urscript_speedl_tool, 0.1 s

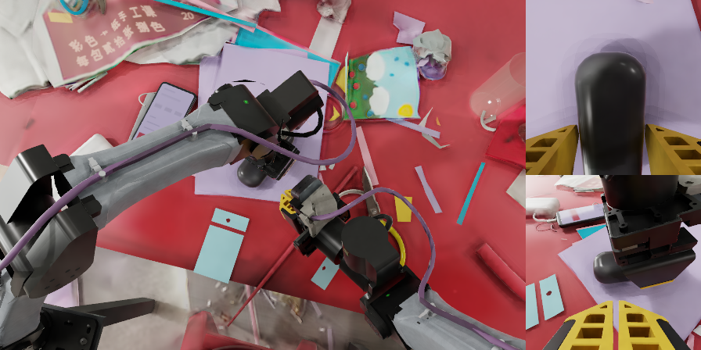R 52 668 134, -63 39 67, 73 -1 68, 0. L 19 701 226, 14 98 17, 79 0 -61, 50. Camera 736, 1 97 25, 100 -2 0

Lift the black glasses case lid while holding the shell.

speedl(in_tool([-0.008, 0.007, -0.001, -0.02, -0.05, 0.04]), a=5) # right
rq_move(254) # right
speedl(in_tool([0.016, 0.027, -0.033, -0.49, 0.11, -0.03]), a=5) # left
rq_move(132) # left
